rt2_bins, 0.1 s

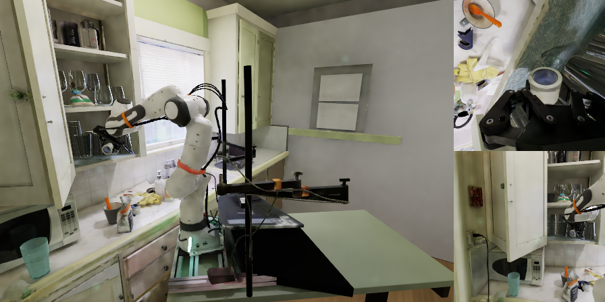R 494 -349 423, 46 -39 -80, 84 -11 53, 59. Camera -94 1001 715, -7 -97 -23, -100 8 0

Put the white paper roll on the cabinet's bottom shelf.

0 129 127 125 128 127 127 198
